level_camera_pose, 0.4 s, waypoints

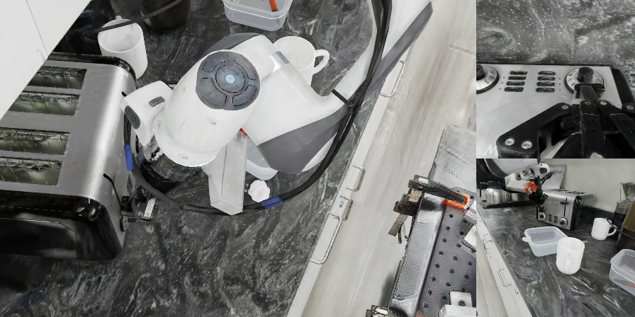R -149 864 442, -40 91 6, -9 2 -100, 0. Camera 963, 0 86 51, 100 0 0
R463716360460591506491502400000

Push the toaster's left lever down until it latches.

R465708367459591505491501400000
